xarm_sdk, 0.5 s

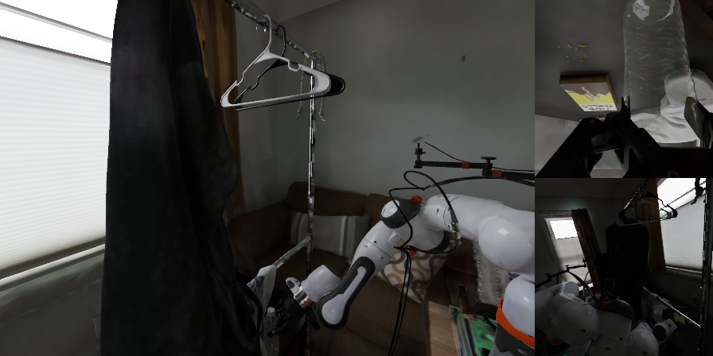R 652 3 118, 56 44 -70, -62 78 0, 56. Camera 216 601 854, 58 -79 -17, -81 -59 -1
arm.set_servo_cartesian([651.8, 3.5, 118.4, 179.9, 45.3, -141.5])
arm.set_gripper_position(529)

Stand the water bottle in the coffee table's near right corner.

arm.set_servo_cartesian([651.1, 1.7, 118.4, 179.9, 45.3, -142.0])
arm.set_gripper_position(151)
